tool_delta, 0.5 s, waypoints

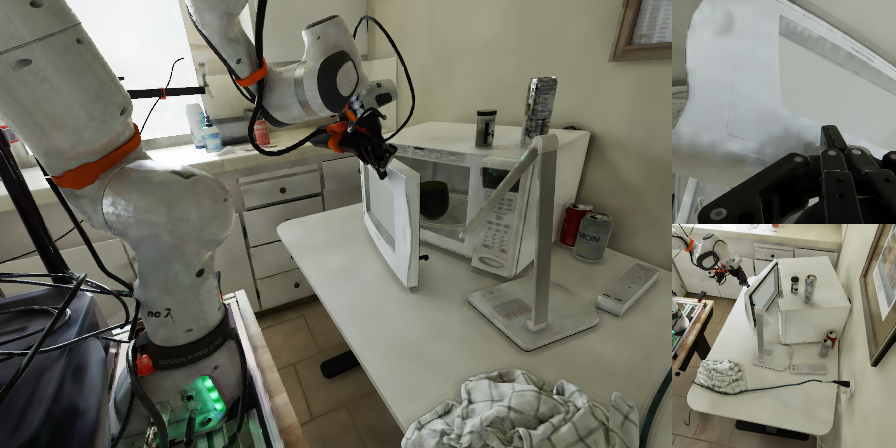R 91 230 763, 32 90 29, -66 -1 75, 0. Camera 518, -4 42 91, 100 9 0

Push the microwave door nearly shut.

R405445554500501499501
